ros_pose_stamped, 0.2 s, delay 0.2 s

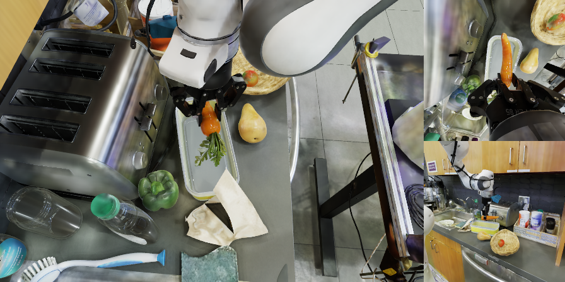R 518 73 137, 1 10 -99, -93 -36 -5, 34. Camera 485 368 609, 4 -46 -89, -100 -8 0
pose: {position: {x: 0.5182, y: 0.0729, z: 0.1371}, orientation: {x: -0.825, y: 0.562, z: 0.024, w: 0.045}}
gripper: {position: 0.0338}

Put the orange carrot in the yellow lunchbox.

pose: {position: {x: 0.5287, y: 0.0736, z: 0.1323}, orientation: {x: -0.827, y: 0.560, z: 0.019, w: 0.049}}
gripper: {position: 0.0000}
